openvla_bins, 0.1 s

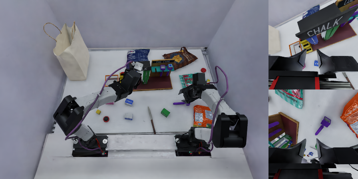R 311 46 965, -2 13 99, 41 91 -11, 39. L -18 -65 928, 15 -51 85, 94 33 3, 39. Camera 954, 0 -49 -87

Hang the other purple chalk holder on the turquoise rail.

128 130 129 119 130 138 121 126 127 128 128 128 127 123
